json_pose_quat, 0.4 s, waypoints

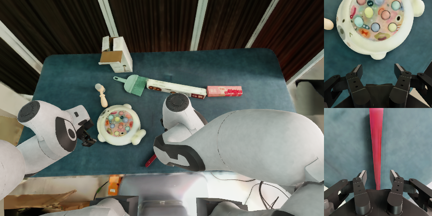R 344 -20 76, -1 0 -100, -67 -75 0, 50. L 324 351 108, 8 -12 -99, -81 -59 0, 65. Camera 112 6 875, 41 3 -91, 3 -100 -2
{"right": {"position": [0.344, -0.020, 0.076], "rotation": [0.001, -0.935, 0.356, 0.003], "gripper": 0.050}, "left": {"position": [0.324, 0.351, 0.108], "rotation": [0.034, 0.890, -0.451, 0.062], "gripper": 0.065}}

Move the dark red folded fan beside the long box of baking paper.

{"right": {"position": [0.348, -0.021, 0.026], "rotation": [0.000, -0.937, 0.349, 0.004], "gripper": 0.043}, "left": {"position": [0.324, 0.351, 0.107]}}
